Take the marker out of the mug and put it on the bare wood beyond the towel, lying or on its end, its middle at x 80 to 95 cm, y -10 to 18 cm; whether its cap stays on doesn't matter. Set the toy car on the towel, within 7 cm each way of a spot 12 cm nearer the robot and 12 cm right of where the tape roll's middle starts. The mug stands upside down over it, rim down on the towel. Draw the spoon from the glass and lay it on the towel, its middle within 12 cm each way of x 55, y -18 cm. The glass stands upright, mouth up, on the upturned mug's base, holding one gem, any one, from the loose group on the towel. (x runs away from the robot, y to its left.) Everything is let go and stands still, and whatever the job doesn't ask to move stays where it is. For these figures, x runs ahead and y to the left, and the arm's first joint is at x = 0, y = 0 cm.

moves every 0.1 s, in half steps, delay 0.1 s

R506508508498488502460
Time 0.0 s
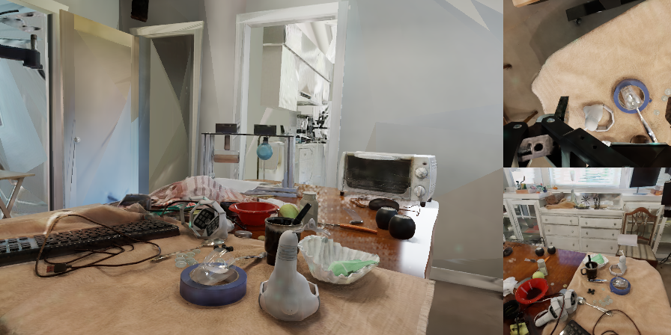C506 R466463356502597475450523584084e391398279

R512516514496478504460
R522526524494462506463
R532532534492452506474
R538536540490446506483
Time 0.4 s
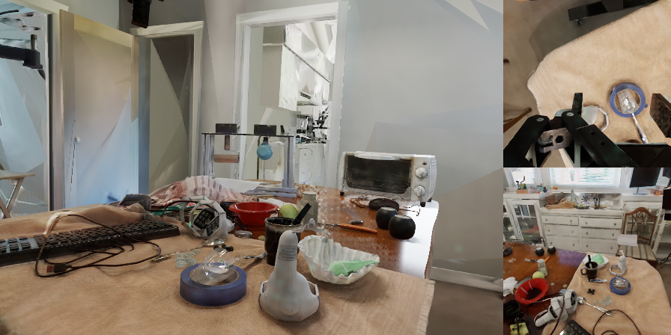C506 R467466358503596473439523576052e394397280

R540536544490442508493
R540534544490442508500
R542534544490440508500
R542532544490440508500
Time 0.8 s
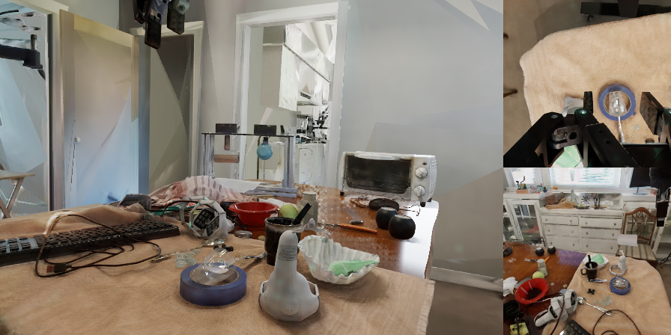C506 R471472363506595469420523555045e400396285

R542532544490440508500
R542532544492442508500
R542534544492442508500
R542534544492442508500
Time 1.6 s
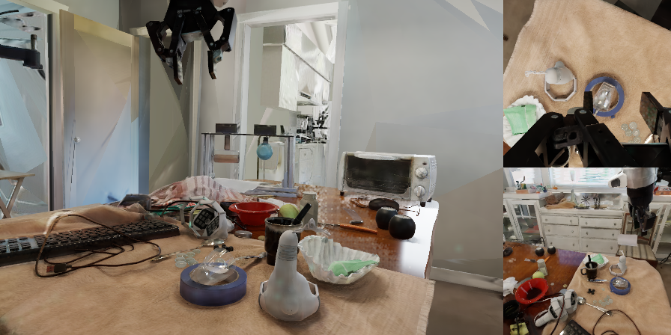C506 R480483374516593466401516500045e410396295

R542534544492442508500
R542534544490442504500
R542534544490440502500
R542534546490440498500
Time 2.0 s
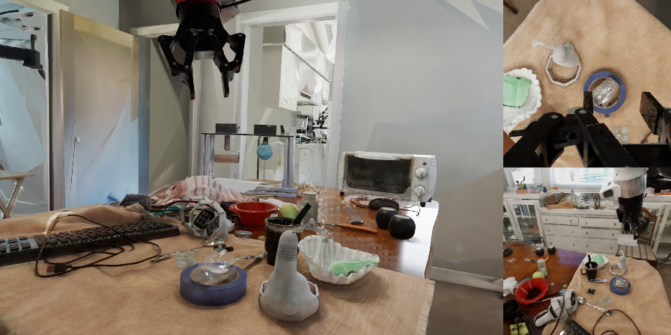C506 R485489379522592466405512471045e414397300

R540534546490440496500
R540534544490440494500
R538534542490440492500
R536536540490440492500
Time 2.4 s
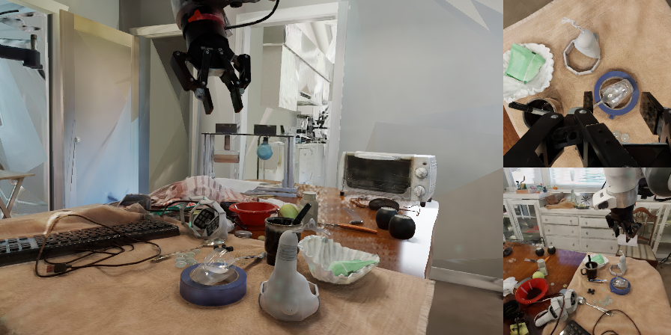C506 R491494386533589469417511445045e417397304

R532538538490440490500
R530538538490440490500
R528538538490440490500
R528536536490440492500
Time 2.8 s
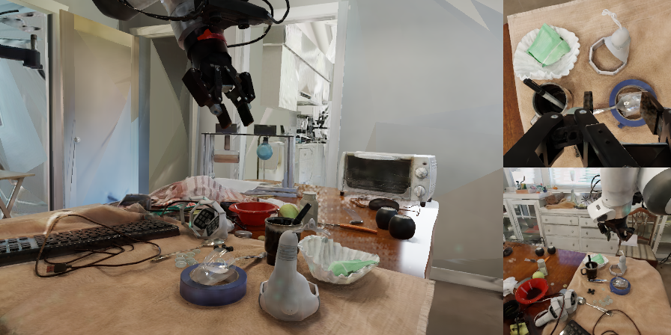C506 R496499391545586475437511423045e419398306

R528536536490440492500
R530536536490440492500
R532538536490442492500
R534538534490442494500
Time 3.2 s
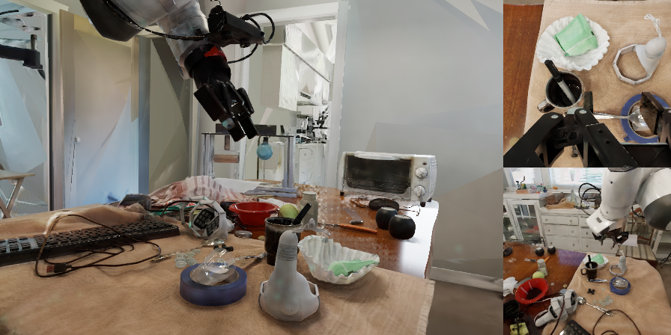C506 R500504398554583485462508408045e421399309

R534538534490442494500
R536542534490440494500
R538544534490440494500
R544556528492450494500
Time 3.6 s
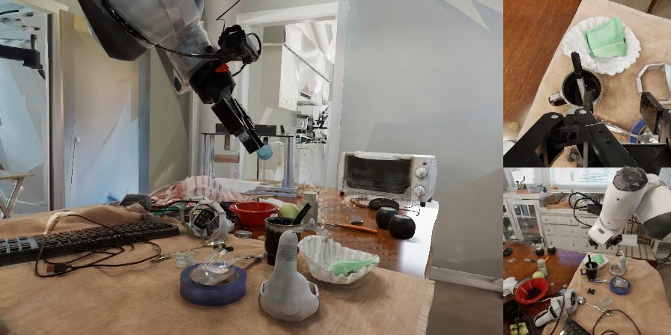C506 R505510403560580496490503401045e425401311

R548562522494460496500
R546562518496470498500
R542554518498476500500
R532534520500482500500
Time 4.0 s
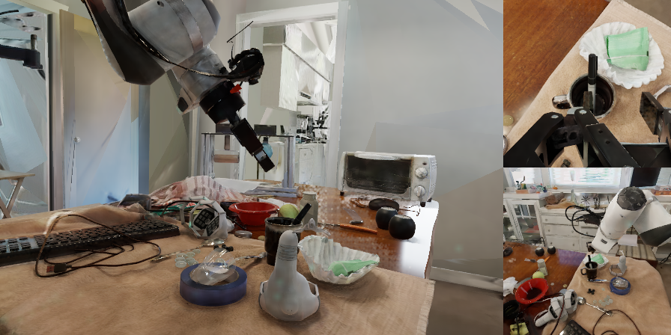C506 R510519405562579503506499400045e430403315

R530526518500488500500
R526520516502492500500
R524518514502492500500
R522516512502494500500
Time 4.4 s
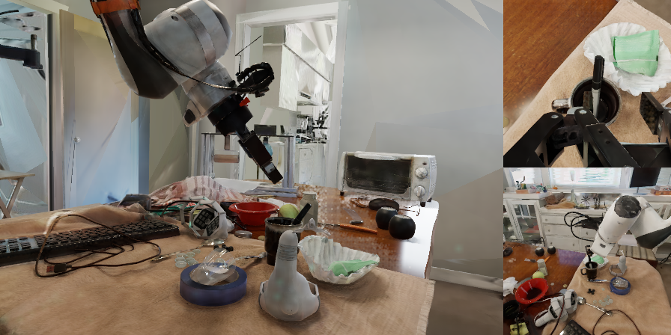C506 R514523406562579505510498401045e433405317

R522516510
R520514510
R520514510504496500500
R520514510504496500500
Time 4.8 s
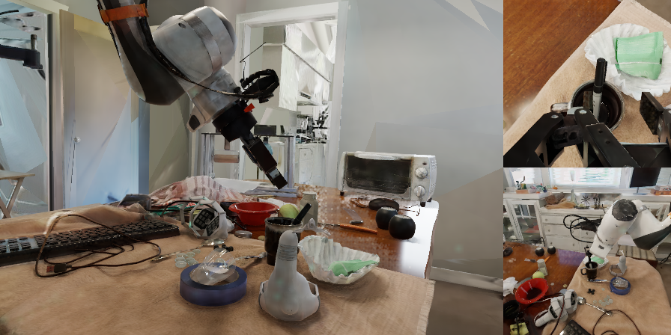C506 R516526407562579505511497401045e435406319

R516510508506496500500
R512506508506498500500
R508502508506498500500
R506498508
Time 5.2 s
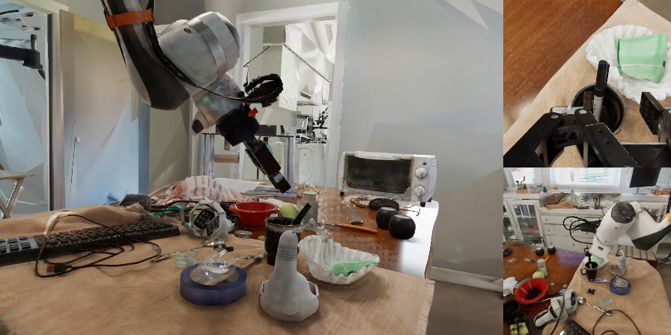C506 R517527407562579505512497401045e437407320

R506498508
R506498506
R504500504
hold
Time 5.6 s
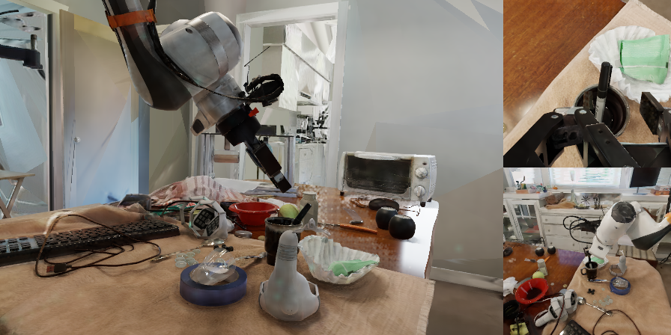C506 R517527408562578507513499401045e437407320

hold
hold
hold
hold
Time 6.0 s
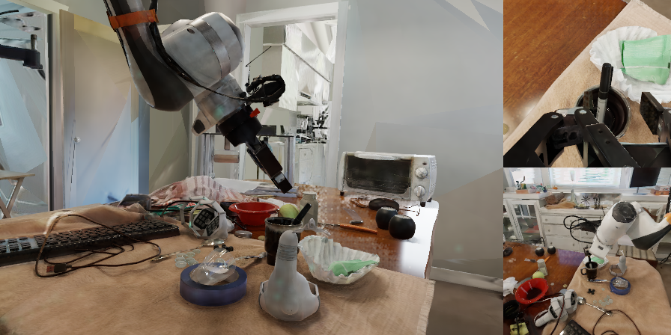C506 R518527408562578508513500401045e437408320

hold
R516516504500504500500
R530534508
R530534508
R534542508498506500500
R532540510500506500500
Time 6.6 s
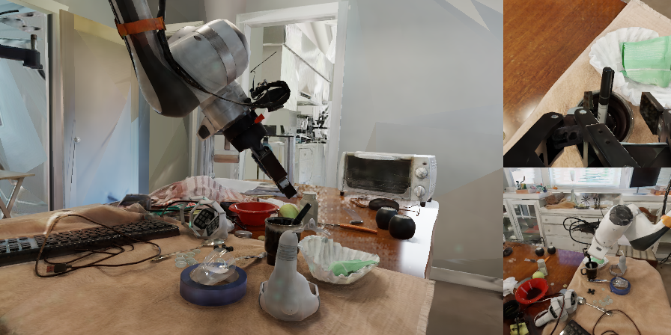C506 R521531408562579506511500401045e440410322

R532536512
R530532510500506500500
R524526510
R520520508
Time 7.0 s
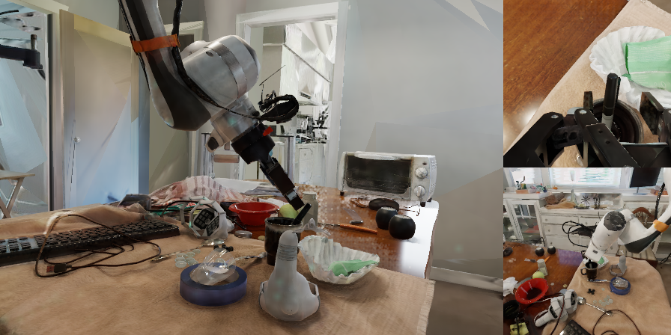C506 R525536409561579505508500400045e443413326

R518516506
R516514504
R516514502
R514516502
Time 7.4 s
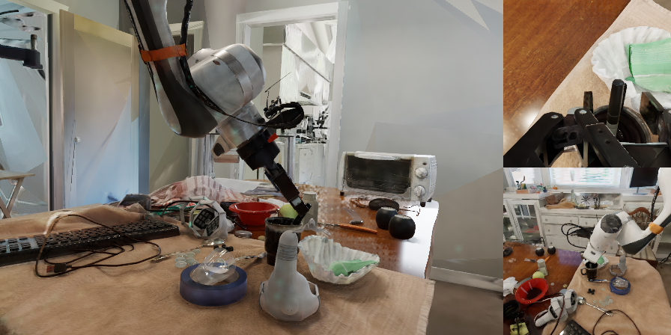C506 R527539410562579504507500400045e445416327

R510512502
R506508502
R504502502
hold
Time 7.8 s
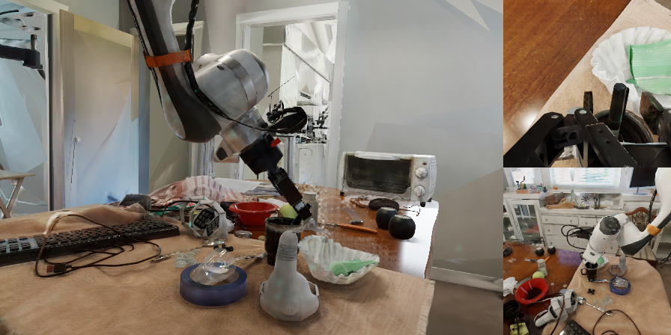C506 R528540410562579504507500400045e447417328

hold
R500500500500500500460
R500500500500500500460
R500500500500500500460
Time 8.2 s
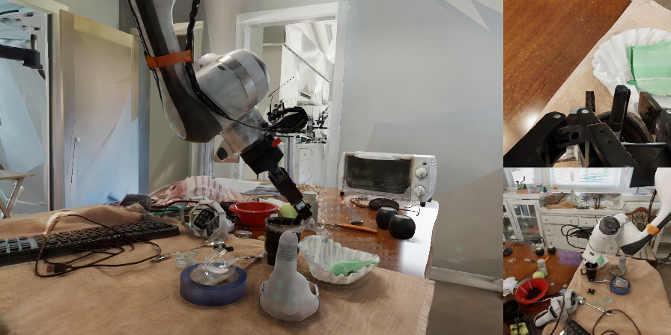C506 R529540410562579504507500400032e447417328

R500500500500500500468
R500500500500500500478
R500500500500500500487
R500500500500500500488
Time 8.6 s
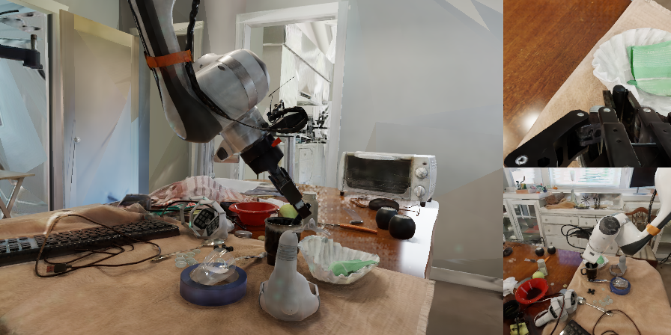C506 R529540410562578504507500400012e446416328

R500500500500500500488
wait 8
R504470500
R510438500
R516392500
R518356496
R518342496500506506490
R516346492500510510490
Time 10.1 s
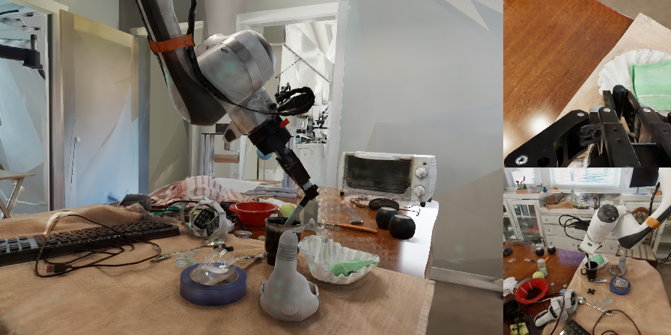C506 R534525413562578507507503400012e445413324

R510404496504520520490
R506460504508528528490
R502510512512532534490
R504534520514534538490
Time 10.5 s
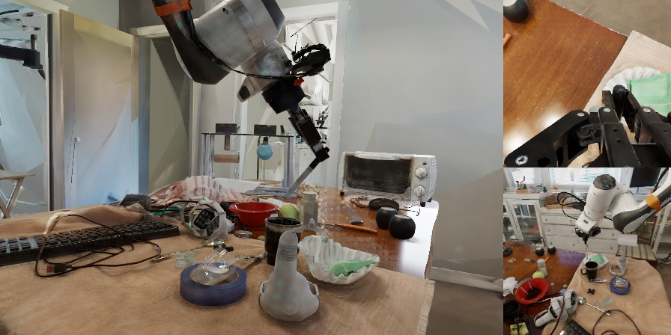C506 R537512414555583506494511401011e443411321

R508544528516534540490
R512546532518534540490
R512544536518534540490
R510542536518534540490
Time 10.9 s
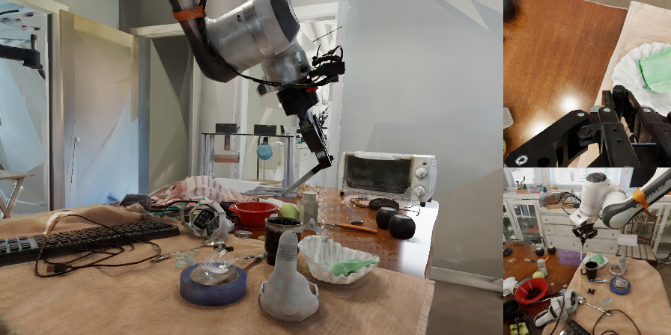C506 R540517417541591507473520406011e449416323

R508540538518534542490
R504538540520534542490
R504536542520534542490
R502536542522534542490
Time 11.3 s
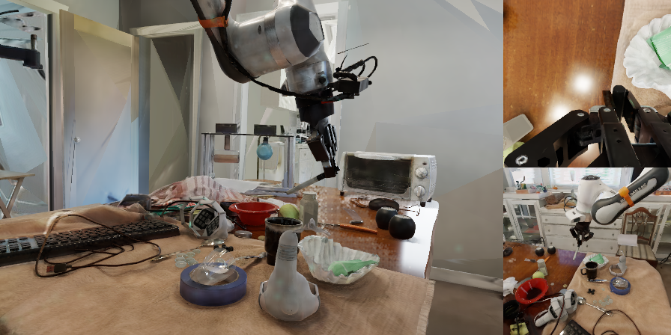C506 R544522421527596511453523415011e456423325

R502536544522534544490
R500536546522534544490
R500536546522534544490
R500534548524536544490
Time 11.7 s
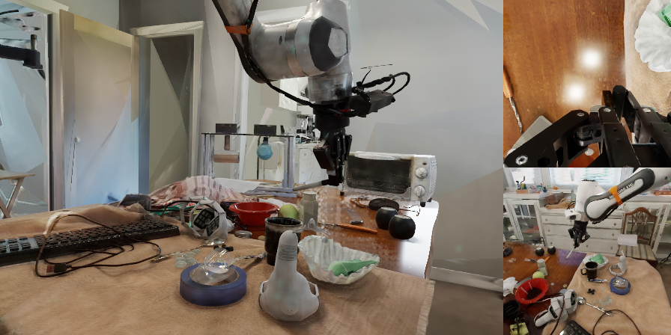C506 R547527425514597519435523428011e463431327

R500544552524534544490
R502554554524534544490
R502570552520526538490
R502582552514518530490
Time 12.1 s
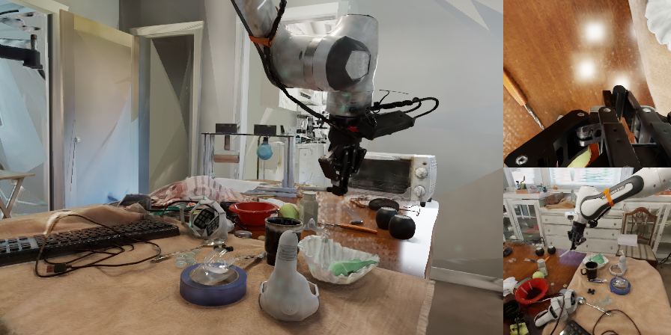C506 R551534430502596529419519444011e469441328

R500590550512510524490
R492566544508504518490
R488566542506502514490
R488562540504500512490
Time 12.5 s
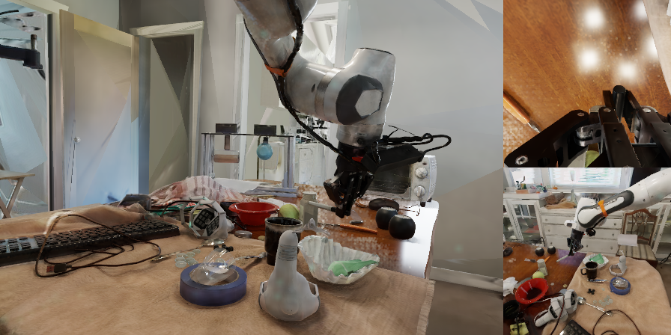C506 R554547433498595532415516450011e474453331

R486560538502498510490
R484552532502496508490
R482548526502496508490
R482540518500496508490
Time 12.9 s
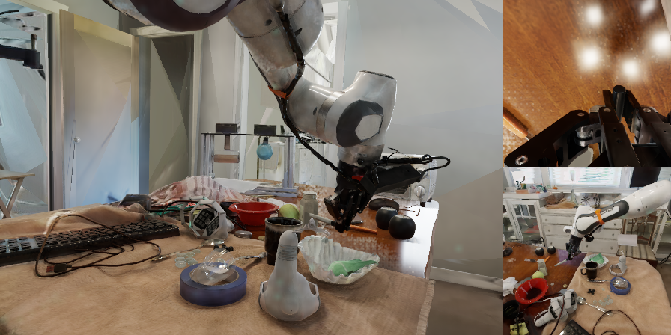C506 R555556436497594534414515451011e475462333

R482532516500494506490
R482526514500494506490
R480518514500494504490
R478516512500492504490
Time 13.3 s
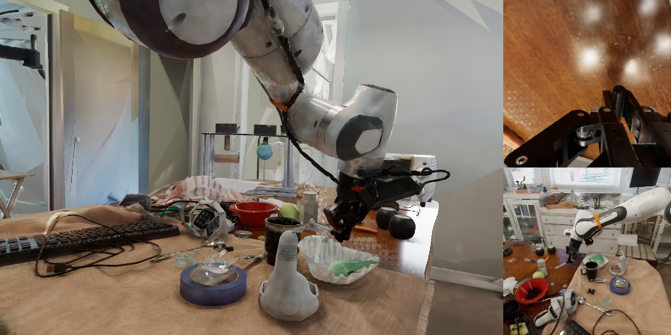C506 R555561437497594534414514452011e475466334

R478514512500492504490
R480516512500492504490
R480518512500492504490
R480516512500492504490
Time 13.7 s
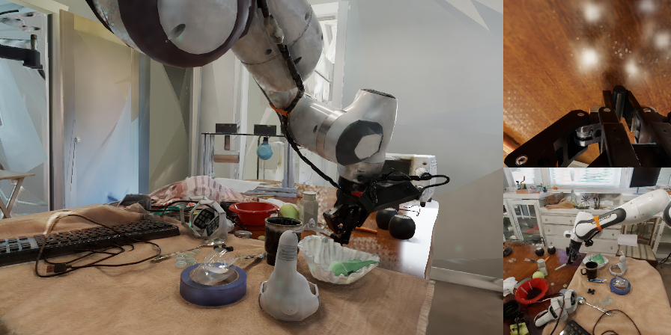C506 R555563437496594534413514452011e475468335

R480510512500492502490
R480504512500492502490
R480500512500492502490
R480500512500492502490
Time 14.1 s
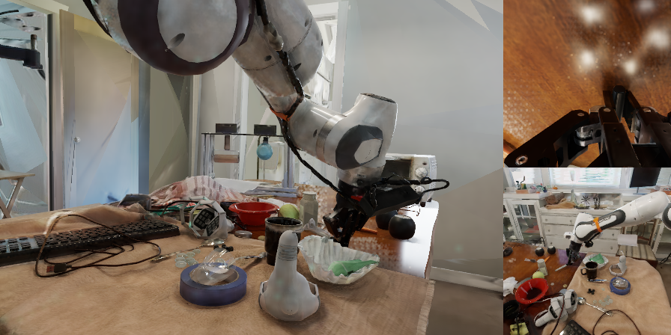C506 R555564437496594534413514452011e475469335

R480500512500492502514
R482500510500494502514
R486500506500496504514
R492500500500498504506
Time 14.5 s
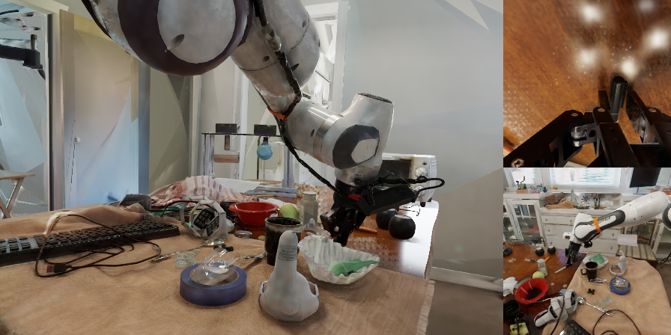C506 R553564439495594534415514449026e475469336

R496500496
R500500496
hold
hold
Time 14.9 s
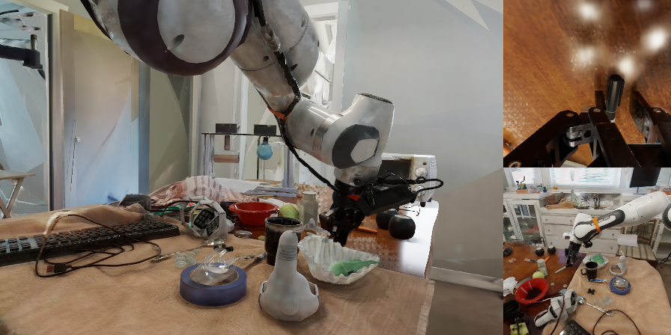C506 R553564438494594534415513449025e474470336

hold
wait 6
R498468500
R498436500
R496390498
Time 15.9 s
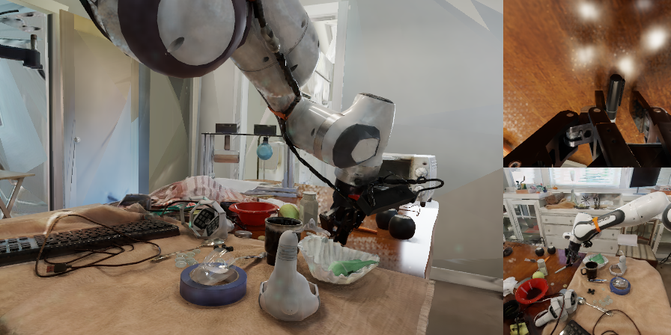C506 R553563439494594534415513449025e474468336

R490354494498502502500
R466338484494512504516
R442340472490524506516
R412384456484536508514
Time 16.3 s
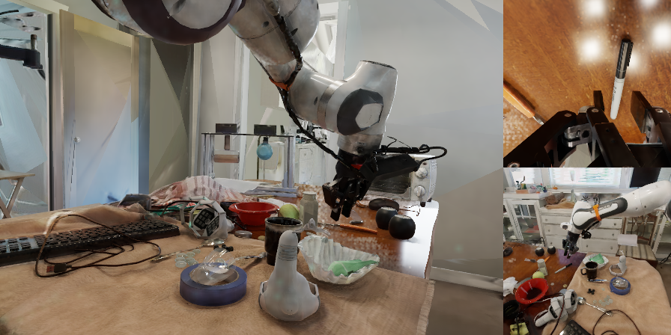C506 R553542442496593536413515452037e472458335

R392428442480542510500
R406468438482538508500
R408490434482540504500
R406498434482546502500
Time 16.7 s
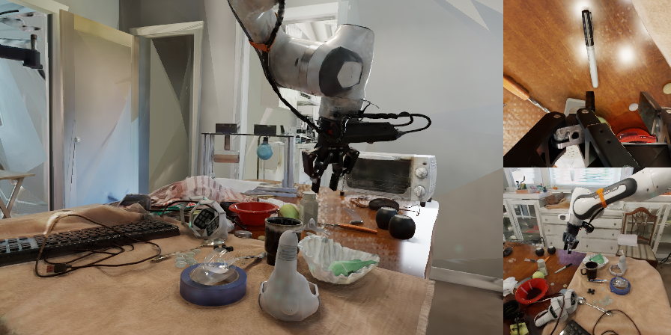C506 R541533439496596529406506467042e467441332

R422500442486538500500
R416494444486540500500
R410488444486544500500
R426488450488538498500
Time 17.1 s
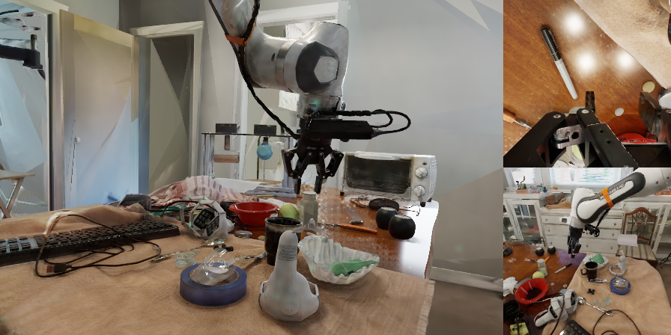C506 R530534434497597523401501485042e461432331

R418486450488540498500
R412486448488544498500
R428488452490538498500
R420488450488540498500
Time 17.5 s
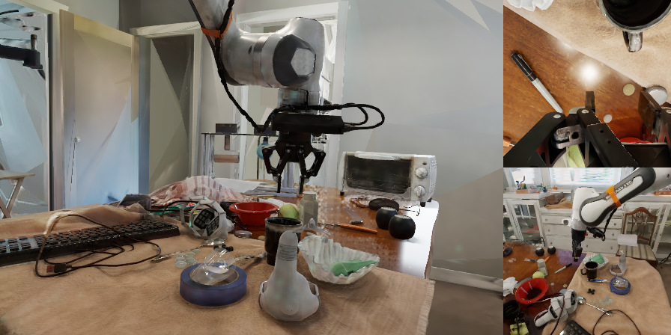C506 R519533431499599517400498503042e455425330

R416488448488544498500
R430490452490536496500
R422490452488538496500
R416488450488542496500
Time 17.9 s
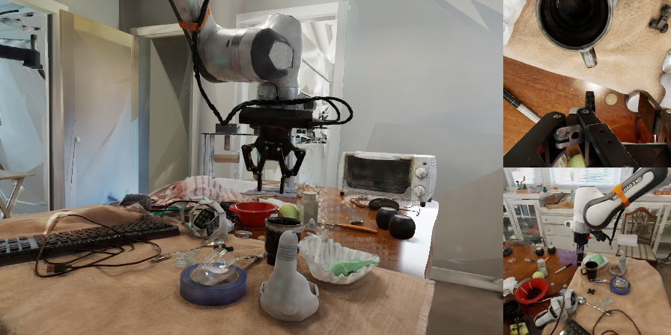C506 R509532428499599511402496521042e448419330

R430490454488534496500
R424490450488536496500
R418492446486540496500
R432492448486534496500
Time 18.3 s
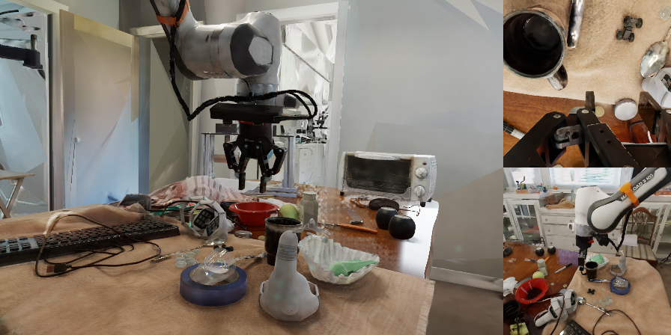C506 R499532425498600507408496539042e443415329

R436514450486530496500
R448530452488524496500
R456544454490522496500
R464546458492518496500
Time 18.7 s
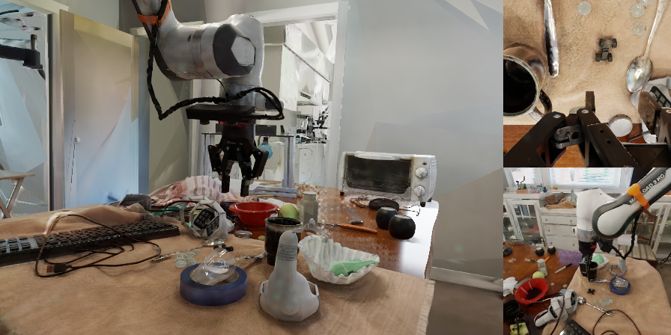C506 R490536421497600501414497551042e440413329

R476532470494512494500
R488528480498508492500
R496528488500504490500
R498530490500502490500
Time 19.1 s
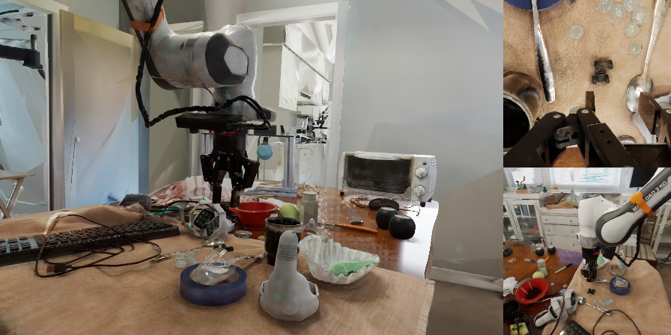C506 R488540418496600499417498556042e440414329

R498532490500502492500
R498530492500502492500
R500528494502502492500
R500528494502502492500
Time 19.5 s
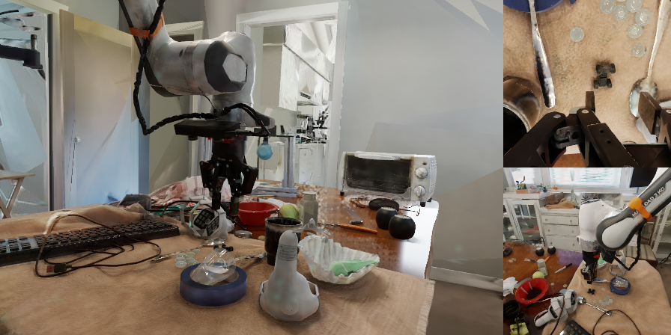C506 R487543418497600499417498556042e440415330

R498524494502500492500
R498518494500500492500
R498512494500500492500
R498508494500500492500
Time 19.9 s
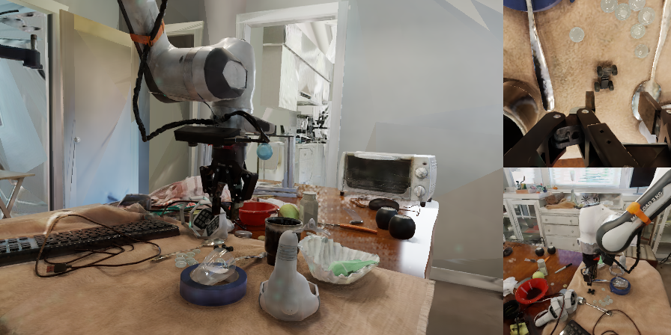C506 R487546418497600499417498556042e441416331

R500506494502500492500
R500506494502500492500
R498506494
R496502492
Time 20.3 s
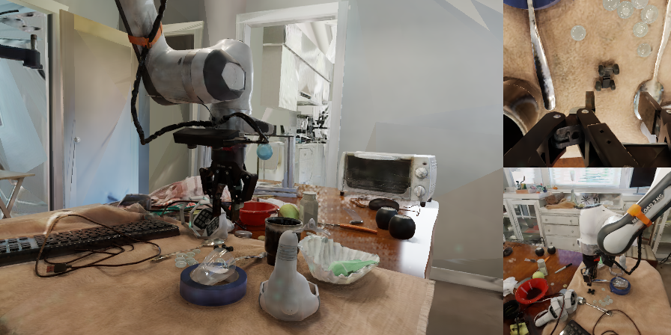C506 R488547418499600499417500556042e441416331

R496498494
R498494496
R500492496
R500492496
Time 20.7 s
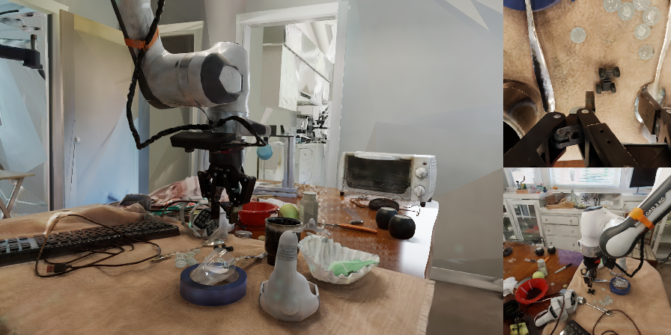C506 R487547418500600499417500556042e440415331

R500492496
R498496498
hold
hold
